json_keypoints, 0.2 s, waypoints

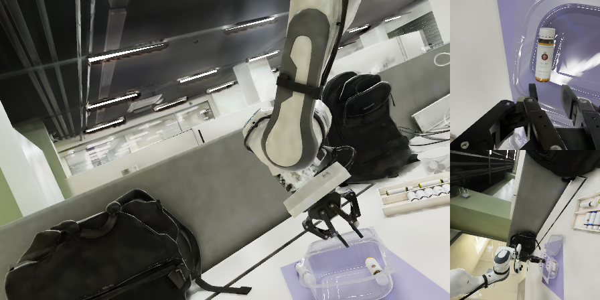R 517 130 91, -17 -26 -95, 58 75 -32, 29. Camera 51 592 415, 88 -47 -6, -46 -81 -37
{"arm": {"points": [537.8, 161.9, 205.3, 502.9, 111.9, 99.1, 531.2, 148.4, 83.8]}}

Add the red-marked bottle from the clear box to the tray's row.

{"arm": {"points": [533.3, 160.8, 185.4, 495.4, 113.8, 78.8, 524.8, 149.7, 63.7]}}
